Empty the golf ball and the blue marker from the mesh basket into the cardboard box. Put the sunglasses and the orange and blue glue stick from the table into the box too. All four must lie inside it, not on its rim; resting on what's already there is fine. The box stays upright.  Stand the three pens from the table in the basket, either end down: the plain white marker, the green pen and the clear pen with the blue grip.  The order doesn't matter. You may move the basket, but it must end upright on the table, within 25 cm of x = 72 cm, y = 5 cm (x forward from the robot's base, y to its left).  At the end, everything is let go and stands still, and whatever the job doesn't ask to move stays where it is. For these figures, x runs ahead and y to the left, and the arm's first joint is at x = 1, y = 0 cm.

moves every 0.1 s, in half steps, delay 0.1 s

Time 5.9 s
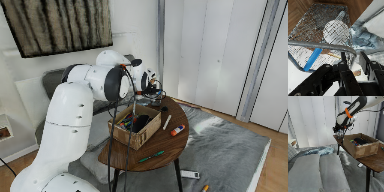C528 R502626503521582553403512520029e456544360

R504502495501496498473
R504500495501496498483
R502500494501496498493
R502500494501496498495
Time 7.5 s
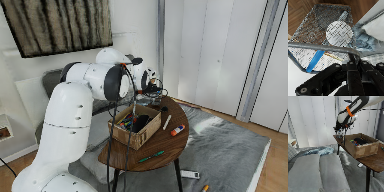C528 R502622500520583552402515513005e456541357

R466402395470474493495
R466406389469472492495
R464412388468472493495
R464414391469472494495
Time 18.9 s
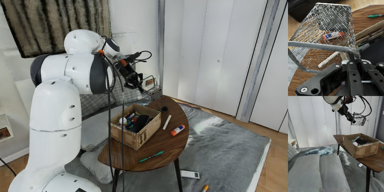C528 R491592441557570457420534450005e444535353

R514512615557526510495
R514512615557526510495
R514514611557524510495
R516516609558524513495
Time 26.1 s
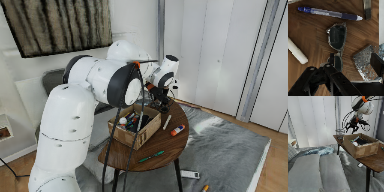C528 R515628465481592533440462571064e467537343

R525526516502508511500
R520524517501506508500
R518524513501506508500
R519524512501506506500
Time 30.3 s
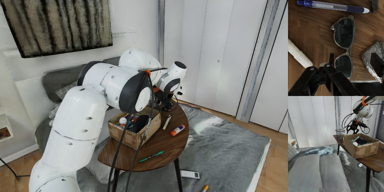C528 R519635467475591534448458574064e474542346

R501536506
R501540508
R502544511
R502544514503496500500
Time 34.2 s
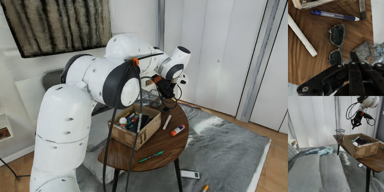C528 R519614457473591532441459569000e467534339

R442470424500476503500
R436478419502474501500
R434482415502476501500
R432486414502476501500
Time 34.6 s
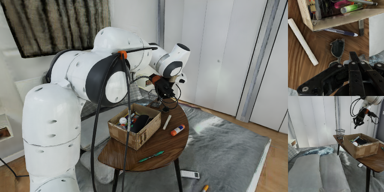C528 R513611447470591528434458563000e461529333

R432492414502478501500
R432498417502480501500
R436508419502484501500
R438514423503486500500
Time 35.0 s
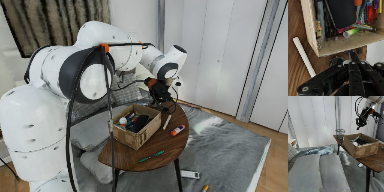C528 R504612436466591525429458556000e453525327

R453510442503490500500
R459510452501492498500
R467510460502494497500
R470512467504496498500
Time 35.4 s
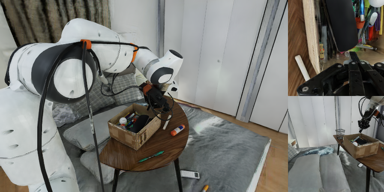C528 R498615428464591523427458554000e446523323

R476510472505496496500
R483510480505496496500
R490510487505498496500
R492510494
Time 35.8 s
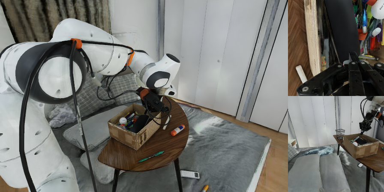C528 R493618423464591522426458552000e442522321

R494510498
R496510499
R494508501
R495502504
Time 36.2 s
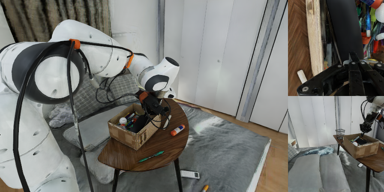C528 R493621422464591523426458553000e441521321

R496498505
R497492508504496498500
R497490508504496498500
R497490508
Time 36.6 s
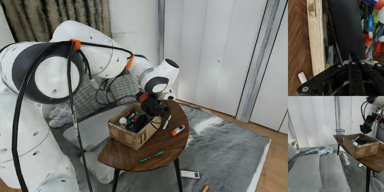C528 R493623421464591523426458553000e441521321

R497490508
R497490508
R498492506
R499496504
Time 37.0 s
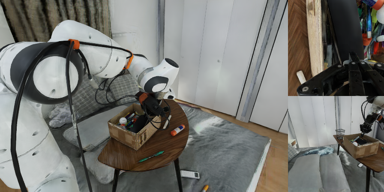C528 R492622422464591523425458551000e441521320

hold
hold
R504502501
hold
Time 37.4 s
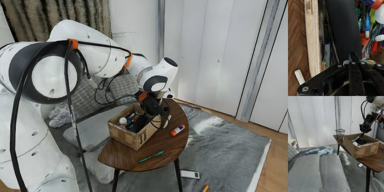C528 R492621422465591524425458551000e441521320

hold
hold
hold
hold
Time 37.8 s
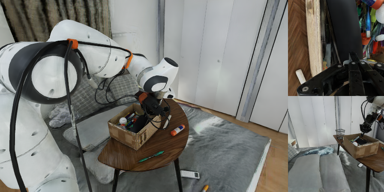C528 R492621422465591524425458551000e441521320

R506496512499504494500
R513492522497506488500
R525482544494512475514
R535472556488518466500
R542466567486522459506
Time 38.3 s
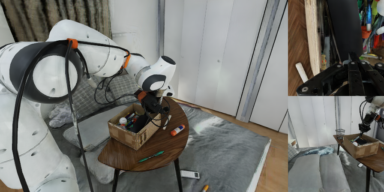C528 R494620426472593525424463553006e440521321

R543466572485524456500
R547474578486524459506
R547484580488522463512
R552502584490518473533
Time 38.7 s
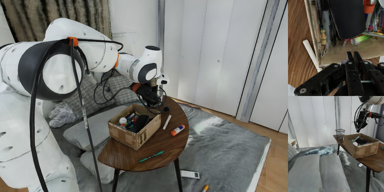C528 R500615436496598521424484563013e440522323

R555514586493514480523
R556530585494512485535
R556540585494510488526
R555550584496508492521
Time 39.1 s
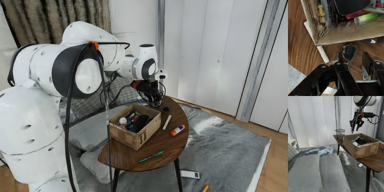C528 R507615445508598517427494568043e448524329

R550556583498506493512
R550560580498506493508
R548560576498504493505
R537546560496504495505
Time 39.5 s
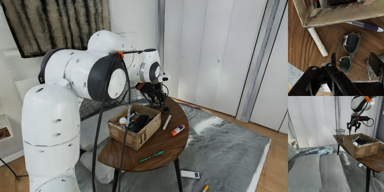C528 R513623455511598516428496569062e459530337

R534540555496504495500
R531534548498504493500
R530530543496504492500
R525528536496502492500
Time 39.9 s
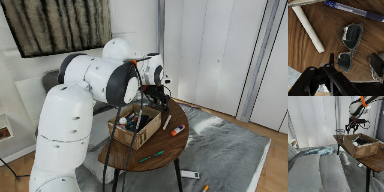C528 R518629462511598516429496570064e465535343

R520528530496502492505
R513528522495502494505
R511526518496502495500
R509526514498502493500
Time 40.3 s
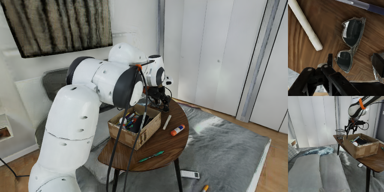C528 R520632465511598516429497570069e468539346

R510524513496502492500
R510524513496502492500
R509520512496502492500
R506516512498502493500
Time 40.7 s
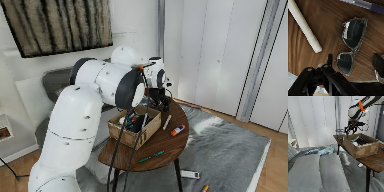C528 R520635465511598516429497570069e469540347

R507510510498502493500
R507508510496504492500
R507506508496504492500
R506506509496502492500
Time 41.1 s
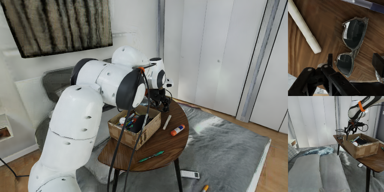C528 R520636466511598516429497570069e469540347

R502506507498502493500
R502504504
hold
R504500498
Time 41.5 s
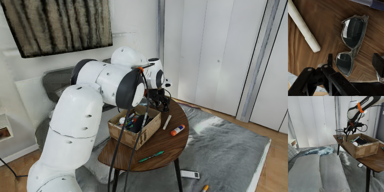C528 R521637467515598515430500571069e469541349

R504498498
hold
hold
hold
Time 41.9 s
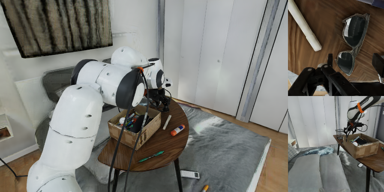C528 R521637467515598515430500571069e469541349

hold
R498506499
R498510499
R497520500
R497530500
R496536502
R496536502
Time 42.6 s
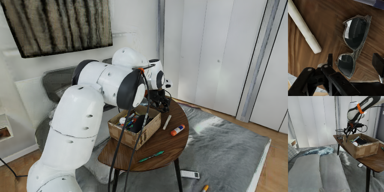C528 R521639467515598514430500571069e469542350

R496530502502502501500
R497524500
R497520500
R497518500
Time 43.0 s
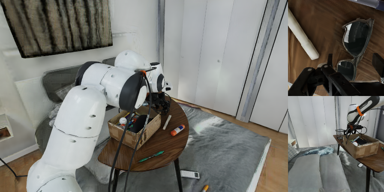C528 R521644467514598514430500571069e470544351

R497518500
R497518500
R498518499
R497514498501502498460
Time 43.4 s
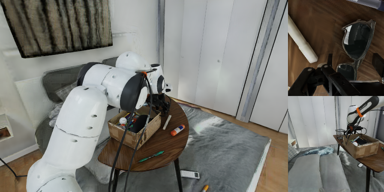C528 R521646467514598514430500572069e471544351

R497508498501502498460
R497504498501502498460
R497502498501500498460
R497502498501500498460
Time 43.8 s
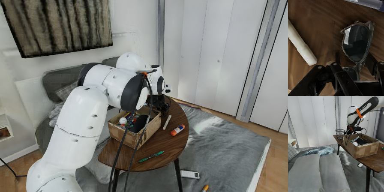C528 R521647467514598514431500572047e471545352

R498502496501500498460
R498502496501500498460
R498502496
R498502493
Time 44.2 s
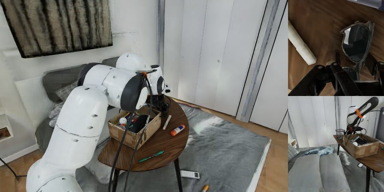C528 R521647468514598514431500572047e471545352

R498502493
R498502493
R498502493
R498502493
